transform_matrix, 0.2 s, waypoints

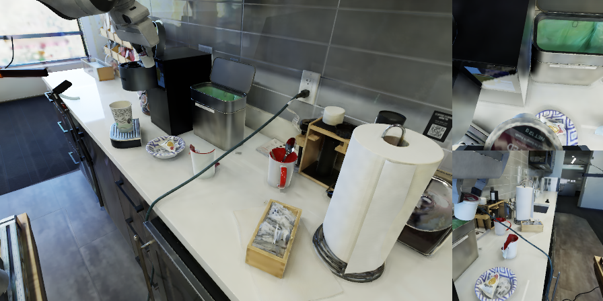R 608 278 371, 36 5 -93, 12 -99 0, 47. Camera 226 -581 542, 57 63 -53, 75 -66 2
matrix: 0.926 0.123 0.356 0.608 0.114 -0.992 0.047 0.278 0.359 -0.003 -0.933 0.371; gripper: 0.047

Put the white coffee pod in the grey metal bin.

matrix: 0.895 0.089 0.438 0.632 0.080 -0.996 0.039 0.218 0.439 0.000 -0.898 0.361; gripper: 0.049
